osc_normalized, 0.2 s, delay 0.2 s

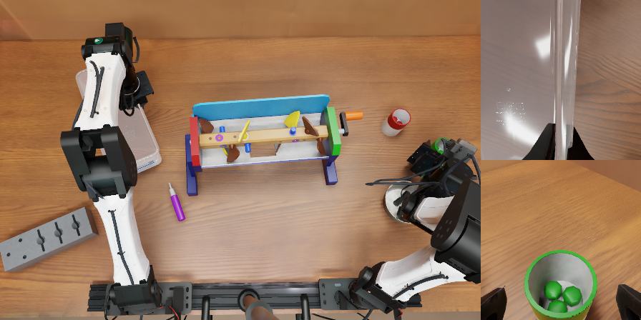R 337 -492 76, 74 -54 -41, -59 -81 0, 80. L 487 299 86, 5 3 -100, 40 -92 -1, 7. Camera 29 40 917, 33 -1 -94, -2 -100 1

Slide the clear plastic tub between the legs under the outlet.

[-0.001, 0.000, -0.044, 0.008, 0.020, 0.000, -0.49, 0.000, 0.000, 0.000, 0.000, 0.000, 0.000, 1.00]
